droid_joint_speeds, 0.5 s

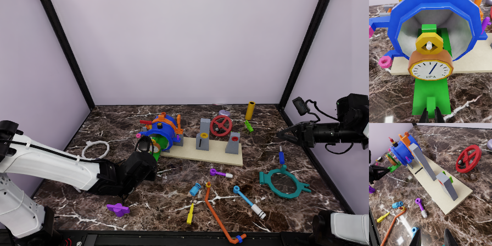R joints -13 65 54 -54 -59 -36, 262 -327 217, 46 76 -47, 67 -64 -38, 24. L joints -65 91 38 8 -45 -35, 260 127 79, 85 -15 -51, -17 -98 1, 8. Camera -173 -25 634, 76 3 -65, 2 -100 -2

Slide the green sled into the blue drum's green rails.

[0.00, 0.00, 0.00, 0.00, 0.00, 0.00, 0.75, 0.05, 0.06, 0.03, 0.04, 0.02, 0.03, 1.00]
